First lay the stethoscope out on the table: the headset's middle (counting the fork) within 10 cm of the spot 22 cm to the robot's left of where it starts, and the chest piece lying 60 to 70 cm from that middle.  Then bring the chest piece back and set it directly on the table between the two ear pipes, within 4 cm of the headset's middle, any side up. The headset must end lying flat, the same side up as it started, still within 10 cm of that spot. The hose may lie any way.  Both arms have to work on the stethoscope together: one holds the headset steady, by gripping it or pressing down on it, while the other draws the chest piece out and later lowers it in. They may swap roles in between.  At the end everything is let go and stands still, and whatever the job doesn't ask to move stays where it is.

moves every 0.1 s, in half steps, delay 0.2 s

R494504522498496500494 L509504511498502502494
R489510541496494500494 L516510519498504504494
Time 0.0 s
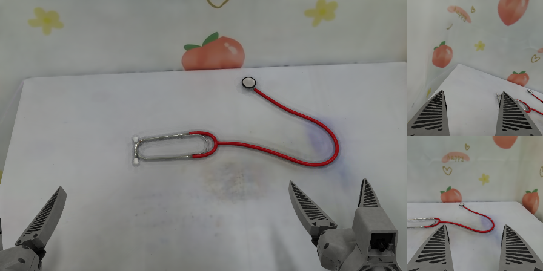C557 R554670336494539592600501506119e544625174 L424669325493538592594471519119e451625165

R475512580494488498490 L531516537496506506488e438550523
R467516610494484498494 L540524550493508507492e424570540
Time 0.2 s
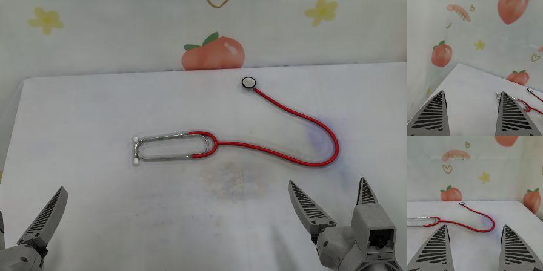C557 R553672339493542591600501507113e546632179 L426669327494539592594472518113e449627166

R463516631494482498491 L559526565493512511489
R462518639494482498494 L562530575491514513493
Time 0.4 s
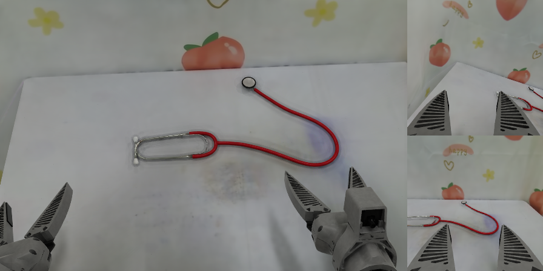C557 R551674345490544589599501511108e548641187 L428672330494541591595474518106e445631168

R464516643492482495491 L562532579491514513489
R462516643492480495494 L559530581493512515493
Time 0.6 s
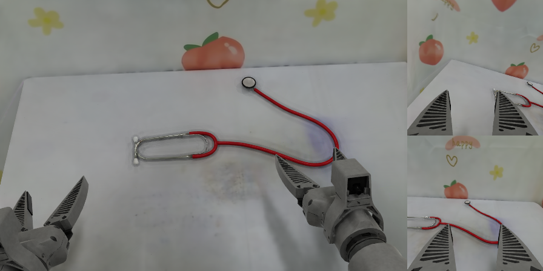C557 R547678357484547587598501517102e552655204 L434675336496544590597478515099e439640175

R458516643492480497491 L559532581493512515489
R462520641492480495494 L557534581491512515493
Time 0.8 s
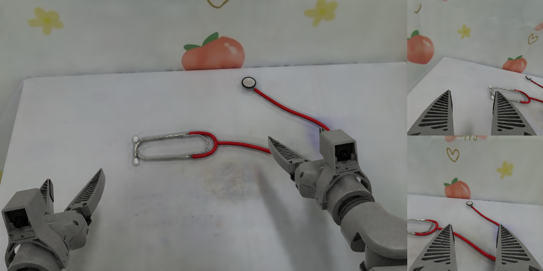C557 R544681371480551584597500523096e556664223 L441679343498547588598483511091e436650186

R464522639492480495491 L556536579491512513489
R466524638492482495494 L554534579493512513493
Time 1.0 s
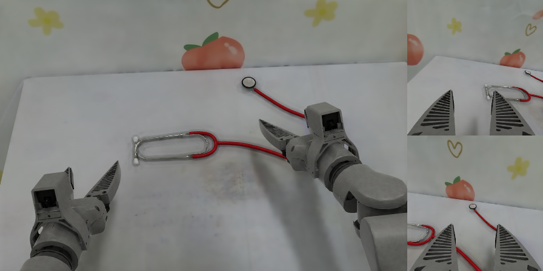C557 R538685387473555579595500532088e561666245 L449685353500551586599489506082e435659201

R469520634492482497490 L546532570493510513488
R469518628494482498494e523452636 L539530561493510511492
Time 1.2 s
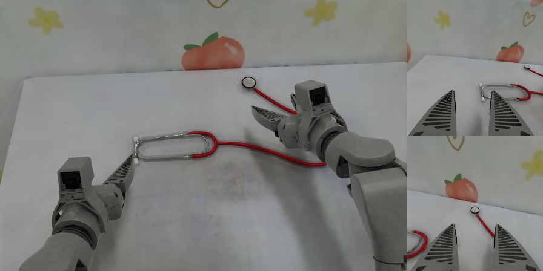C557 R535689396470557576593500537084e563665257 L454688358502553585600493503076e434662209

R481508601496488498500 L528522547495506508500
R492502576498492498500 L519516534498504506500
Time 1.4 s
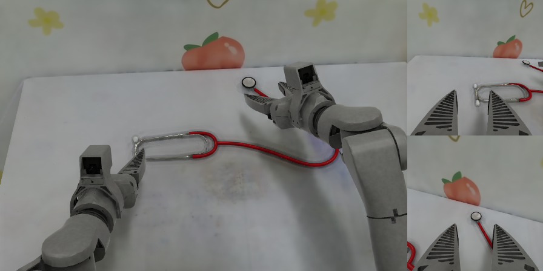C557 R531693408465561572590501543077e565662270 L459691364503556583600497499068e434665219

R493496540 L509508517
R498492518 L499502506
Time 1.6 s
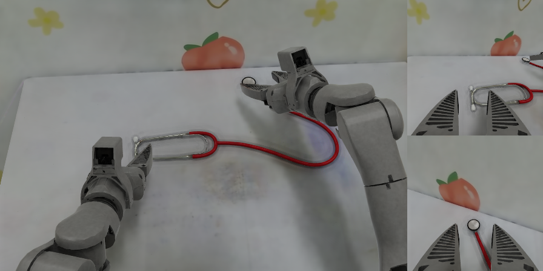C557 R530695417463562569589501546075e566658279 L462694368503557582600499497065e434666225

R498494504
R496496502
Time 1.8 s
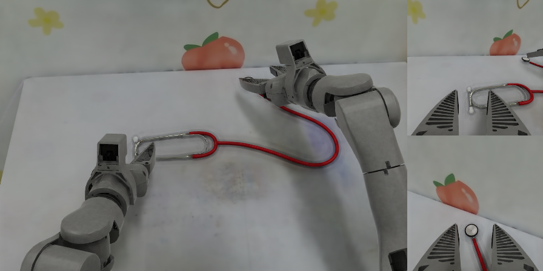C557 R530695420463562569588501547075e566656282 L462694370503557582600499496065e434666227

R496496502
R496498502
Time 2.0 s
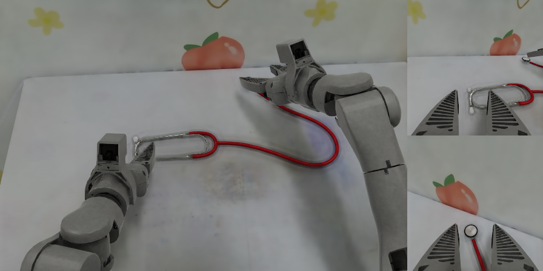C557 R530694420463562569588500547075e566656283 L462694370503557582600500497065e434666227

hold
hold
hold
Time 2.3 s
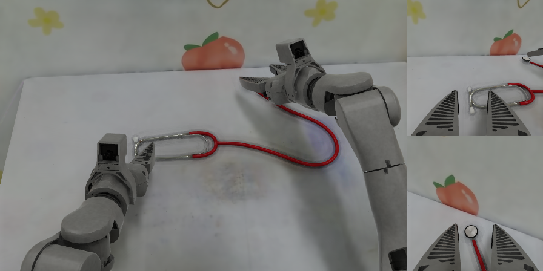C557 R529694420463562569588500548075e566656283 L462694370503557582600500497065e434666227

hold
R490510505500500500490 L497510510500500500483
R481520512500500500490 L495522518500500500483
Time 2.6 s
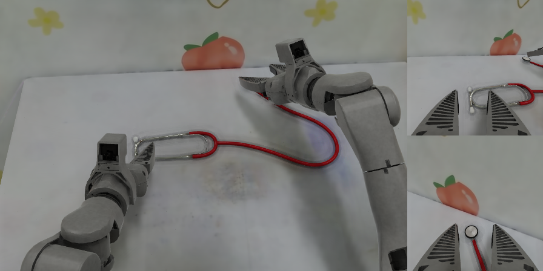C557 R529694420462562569588500548075e566656283 L462694370503557582600500497065e434666227

R481534514500502500485 L492530521500500500474
R487542515500502498491 L496536520500500500484
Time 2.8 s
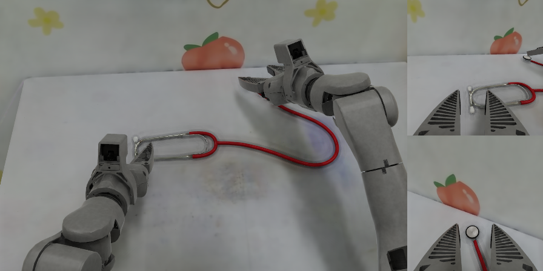C557 R528696421462562569588501548068e565656283 L462696370503558582600500497051e434666227

R491536509 L499528514502500498493
R498524506 L499520508
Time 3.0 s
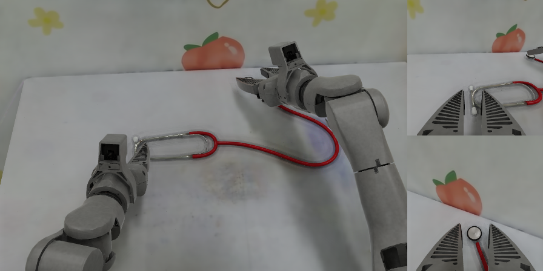C557 R526699422462562569588501548057e563656283 L461700372502558581600501497033e434666228

R502512504 L502512500
R504506502 L504506498
